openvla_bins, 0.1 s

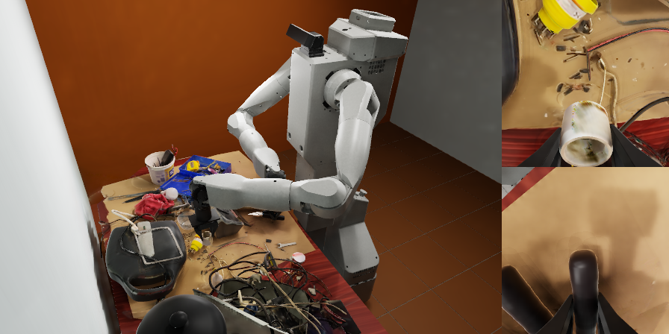R 102 217 1634, 0 83 56, -21 55 -81, 19. L -163 256 1378, 6 86 51, 92 -24 30, 38. Camera 1134, 0 -83 -56

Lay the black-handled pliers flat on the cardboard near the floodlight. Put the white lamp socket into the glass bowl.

128 132 129 128 128 128 0 118 117 141 129 131 128 0
